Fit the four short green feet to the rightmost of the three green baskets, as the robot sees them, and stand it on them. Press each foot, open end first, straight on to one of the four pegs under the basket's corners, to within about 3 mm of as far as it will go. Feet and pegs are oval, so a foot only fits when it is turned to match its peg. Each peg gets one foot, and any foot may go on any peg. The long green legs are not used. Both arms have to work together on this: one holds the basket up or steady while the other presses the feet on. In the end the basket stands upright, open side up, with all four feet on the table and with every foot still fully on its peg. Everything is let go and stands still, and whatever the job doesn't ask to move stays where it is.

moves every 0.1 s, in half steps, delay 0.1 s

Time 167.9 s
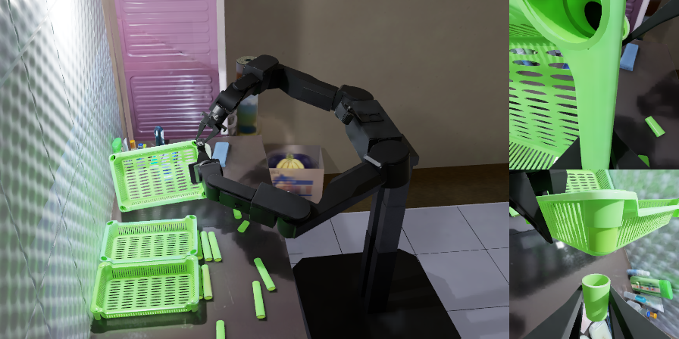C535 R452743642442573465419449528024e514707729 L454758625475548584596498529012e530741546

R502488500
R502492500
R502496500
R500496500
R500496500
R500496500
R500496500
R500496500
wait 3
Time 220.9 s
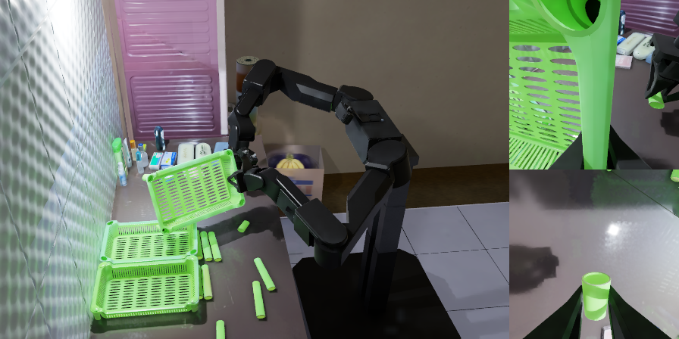C535 R482778646481594471414470458024e513711729 L479763617432543560570513570013e552745522

R475416493470508518490
R473414493469508520490
R471412486469508520490
R474414485469506520490
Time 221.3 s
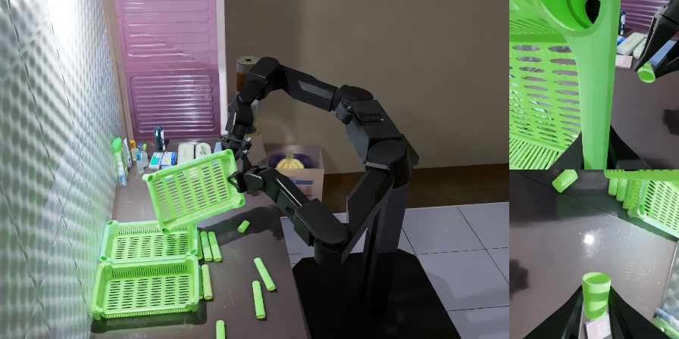C535 R475765644468583454416453474024e516712736 L479763617432543560570513570013e552745522

R477420477467504522490
R481424472467502520490e506520521
R496440467476500513490
R505456462481500510490
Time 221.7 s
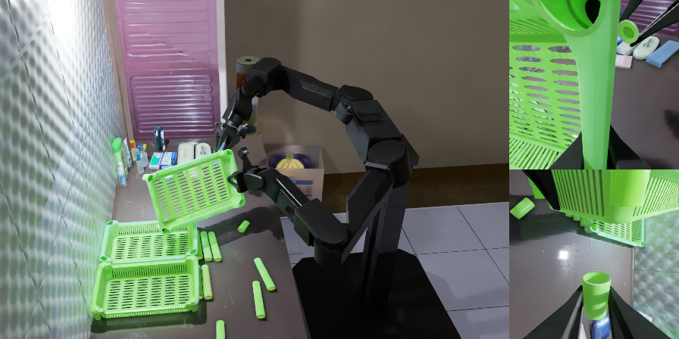C535 R468751639456567440422439490024e517714739 L479763617432543560570513570013e552745522

R512466467491496507490
R522476470498492504490
R524482473500494502490
R519480478
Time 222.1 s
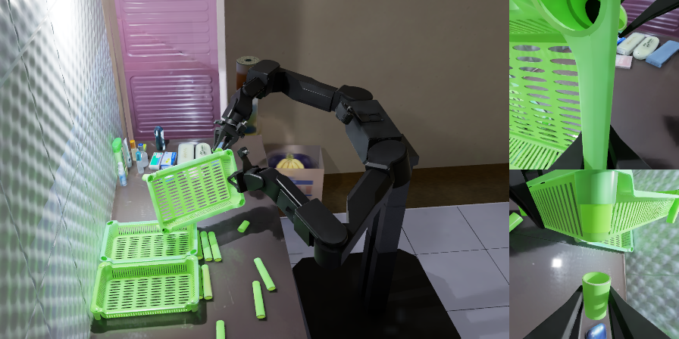C535 R468749635453563438423436493024e516715738 L479763617432543560570513570013e552745522

R521482480500494502490
R520484484500494502490
R518484488
R518484488
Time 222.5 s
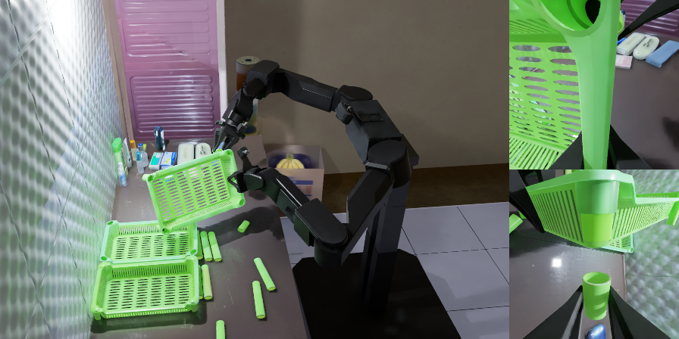C535 R468749634453563438423436493024e516715737 L479763617432543560570513570013e552745522

R517484490
R518484488
R513484492
R507488495
R504496499
